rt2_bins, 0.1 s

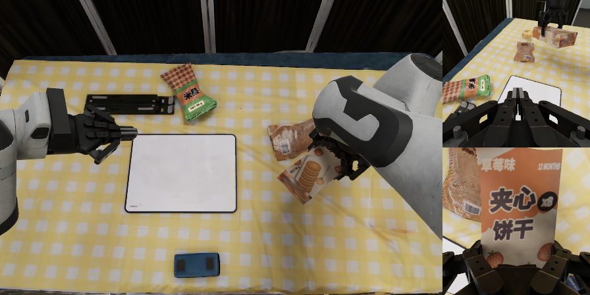R 468 -272 128, -15 24 -96, -75 -66 -5, 76. L 475 171 251, 29 -76 -58, -93 -36 0, 1. Camera 207 -50 858, 37 3 -93, 4 -100 -2

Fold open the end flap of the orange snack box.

0 134 147 130 133 133 121 146 128 128 128 128 128 128 254
